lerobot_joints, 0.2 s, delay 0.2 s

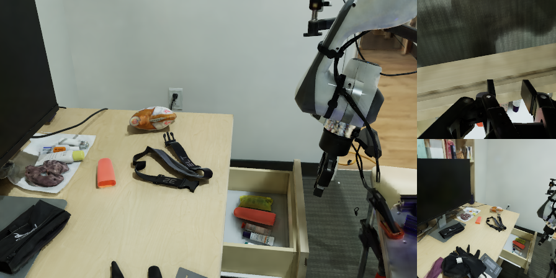R joints -76 49 14 -128 29 173 -91, 232 -396 -68, 18 15 -97, 6 99 16, 36. Camera 315 563 631, 18 -84 -51, -98 -21 0
{"j1.pos": -75.9, "j2.pos": 49.5, "j3.pos": 13.8, "j4.pos": -128.0, "j5.pos": 29.4, "j6.pos": 172.9, "j7.pos": -91.2, "grip.pos": 41}

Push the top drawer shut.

{"j1.pos": -79.7, "j2.pos": 63.9, "j3.pos": 13.9, "j4.pos": -113.8, "j5.pos": 25.2, "j6.pos": 167.9, "j7.pos": -94.3, "grip.pos": 41}
